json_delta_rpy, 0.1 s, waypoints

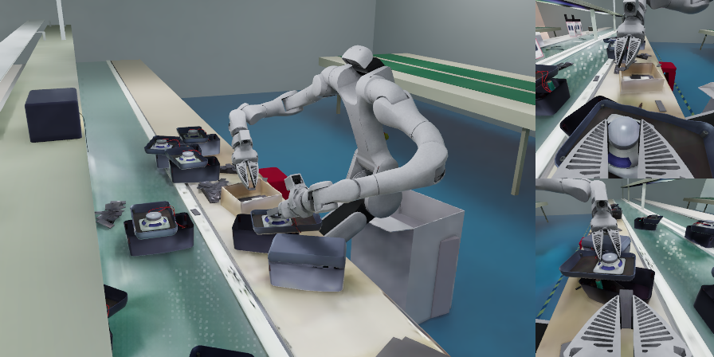R 400 -60 175, 11 84 -53, 99 -14 -1, 18. L 374 149 145, 8 -87 -49, -99 -10 1, 51. Camera 978 1680 869, -33 -88 -34, -94 35 0

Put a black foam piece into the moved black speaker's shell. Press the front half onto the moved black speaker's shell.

{"right": {"position": {"x": 2.6, "y": 7.9, "z": 5.5}, "rotation": {"roll": 0.3, "pitch": -0.6, "yaw": -0.1}, "grip": 0.00}, "left": {"position": {"x": -0.5, "y": -0.1, "z": -1.1}, "rotation": {"roll": 0.2, "pitch": -0.2, "yaw": 0.0}, "grip": 0.58}}
